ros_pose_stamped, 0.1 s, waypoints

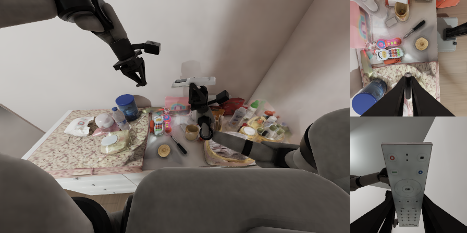R 419 -8 417, 5 43 90, 97 -25 7, 37. L 424 182 416, 1 -30 -95, -100 3 -2, 10. Base. Camera 65 60 604, 70 0 -72, 0 -100 1
right_pose: {position: {x: 0.4190, y: -0.0075, z: 0.4170}, orientation: {x: -0.154, y: -0.160, z: -0.775, w: 0.592}}
right_gripper: {position: 0.0367}
left_pose: {position: {x: 0.4235, y: 0.1818, z: 0.4160}, orientation: {x: 0.687, y: -0.710, z: 0.115, w: 0.103}}
left_gripper: {position: 0.0096}
base: {forward: 0.0000, left: 0.0000, turn_left: 0.000}

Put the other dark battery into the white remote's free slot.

right_pose: {position: {x: 0.4185, y: -0.0067, z: 0.4168}, orientation: {x: -0.156, y: -0.159, z: -0.775, w: 0.592}}
right_gripper: {position: 0.0000}
left_pose: {position: {x: 0.4438, y: 0.1319, z: 0.4660}, orientation: {x: 0.635, y: -0.754, z: 0.134, w: 0.103}}
left_gripper: {position: 0.0055}
